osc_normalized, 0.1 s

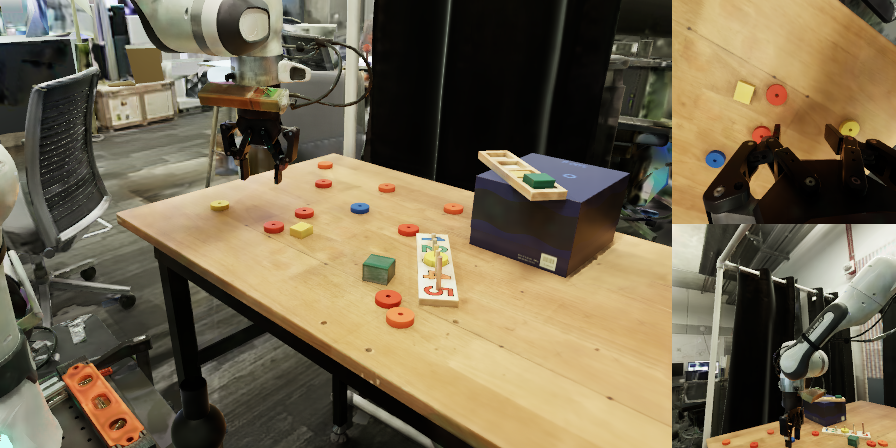R 495 227 86, -1 2 -100, -57 82 2, 57. Camera 12 -583 397, 58 71 -40, 78 -63 0

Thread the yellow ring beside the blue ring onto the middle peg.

[-0.025, 0.083, -0.014, 0.007, -0.004, 0.013, -0.39]
